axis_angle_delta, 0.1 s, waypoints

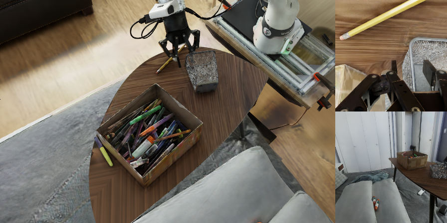R 436 -56 50, 21 63 -74, -93 36 4, 44. Camera 961 436 1075, -31 -34 -89, -75 66 1

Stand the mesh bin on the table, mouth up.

position: 0.0 0.1 -0.5; rotation: -0.51 -0.77 -0.38 1.0; gripper: 0.4
